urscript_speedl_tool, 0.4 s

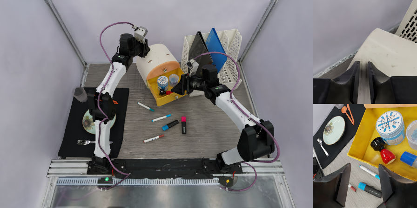R 79 730 512, -82 36 45, 57 49 66, 50. L -73 695 774, 55 26 79, 82 0 -57, 15. Camera 963, -3 87 50, 100 3 0

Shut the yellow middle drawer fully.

speedl(in_tool([-0.153, 0.057, -0.042, -0.67, 0.67, 0.25]), a=5) # right
rq_move(95) # right
speedl(in_tool([0.000, 0.000, 0.000, 0.00, 0.00, 0.00]), a=5) # left
rq_move(214) # left
